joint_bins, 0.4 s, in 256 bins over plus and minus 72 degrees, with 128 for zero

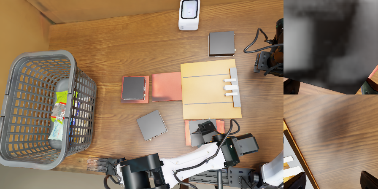R joints -6 117 97 -72 0 11, 388 -288 108, 0 0 -100, -26 -97 1, 61. L joints -73 117 79 -53 0 -100, 105 -105 37, -1 0 -100, 45 -89 0, 68. Camera 145 -11 858, 21 24 -95, 4 -97 -24

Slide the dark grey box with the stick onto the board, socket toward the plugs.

128 128 128 128 128 128 150 128 127 127 128 125 129 170
